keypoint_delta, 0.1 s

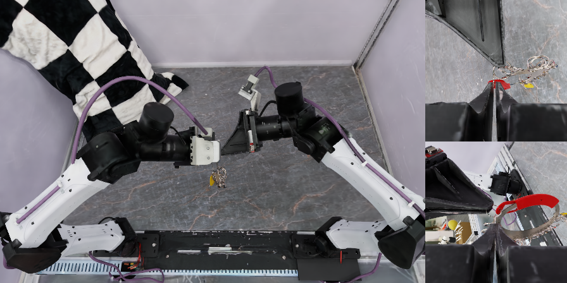R 10 633 335, -95 30 3, 28 82 49, 1. L -28 625 328, 83 51 23, -1 42 -91, 2. Camera 963, -3 87 49, 100 3 0

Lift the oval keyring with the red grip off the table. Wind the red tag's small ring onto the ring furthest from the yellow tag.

R501505502503511504501503500 L500493500501496502501500494
